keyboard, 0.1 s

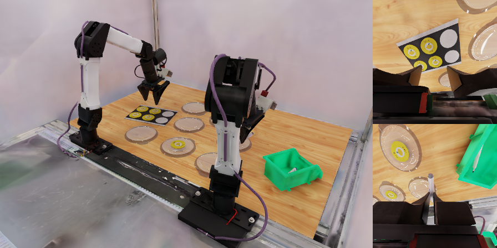R 192 504 805, 21 95 23, 63 4 -78, 11. L -165 533 1202, 18 96 21, 77 -1 -64, 74. Camera 621, 0 49 87, 100 0 0

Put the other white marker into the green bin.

R> d9 r1 s3 e1 l1 x7
